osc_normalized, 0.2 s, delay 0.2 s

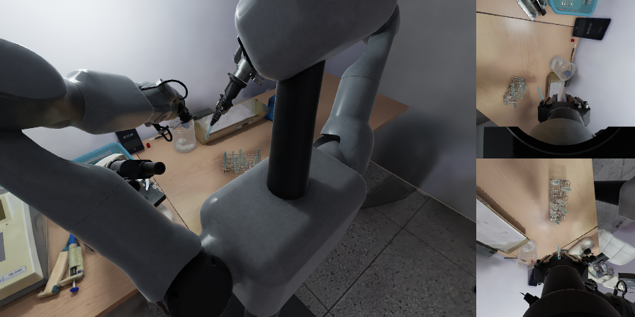R 467 -172 204, 13 61 -78, -81 52 27, 10. L 516 -112 249, 49 -59 -65, 83 9 54, 28. Camera -160 258 733, 54 -49 -69, -67 -74 0

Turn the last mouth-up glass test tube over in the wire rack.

[0.086, 0.020, 0.053, 0.172, 0.032, -0.151, 1.00, 0.000, 0.000, 0.000, 0.000, 0.001, 0.000, 0.37]
